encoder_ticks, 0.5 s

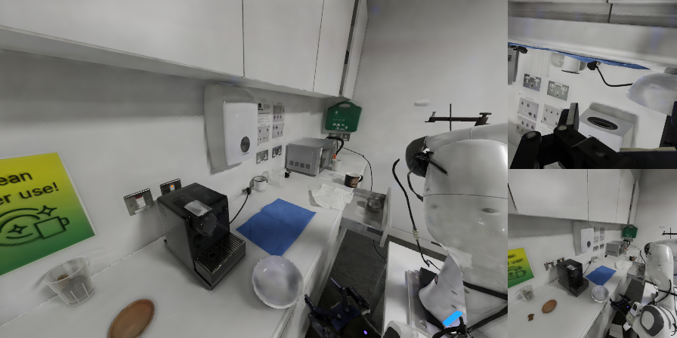R joints 29 29 49 -129 -82 76 144, -346 349 50, 49 85 -21, -87 45 -19, 88. Camera -706 290 544, 71 61 -36, 65 -76 0
2377,2375,2600,577,1110,2911,3687,88

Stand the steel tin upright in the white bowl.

2137,2152,2651,454,1439,3034,3302,88
